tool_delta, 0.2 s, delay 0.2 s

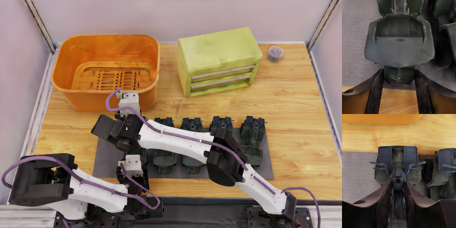R -137 858 457, -1 65 76, 100 -1 2, 16. L -132 928 334, -4 35 94, 100 0 4, 42. Camera 969, -1 86 51, 100 1 0

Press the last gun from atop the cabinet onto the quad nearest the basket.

R497500501499499499536 L500500500500500500487
